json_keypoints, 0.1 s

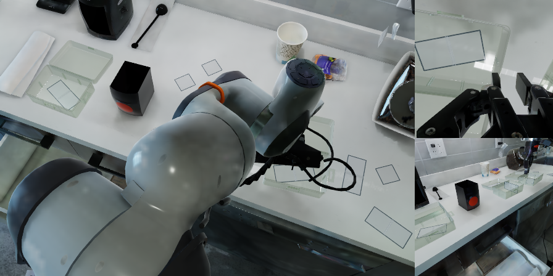R 415 -272 94, 3 2 -100, 0 100 2, 22. Camera -1 -151 962, 45 4 -89, 9 -100 0
{"arm": {"points": [411.2, -274.8, 213.7, 414.7, -293.3, 93.3, 414.8, -251.2, 94.2]}}

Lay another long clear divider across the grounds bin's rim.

{"arm": {"points": [402.7, -338.5, 204.9, 405.8, -359.0, 84.9, 399.6, -317.8, 84.9]}}
